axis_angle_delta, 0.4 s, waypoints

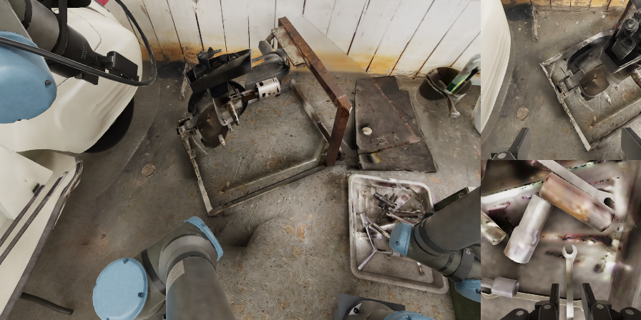R 255 -511 30, 0 0 -100, 16 -99 0, 25. L 372 346 603, 46 -1 -89, 3 -100 2, 88. Camera 33 4 944, 48 14 -87, 17 -98 -7

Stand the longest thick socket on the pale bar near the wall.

right position: 4.7 0.3 4.7; rotation: 0.25 0.42 -0.87 11.6; gripper: 2.6
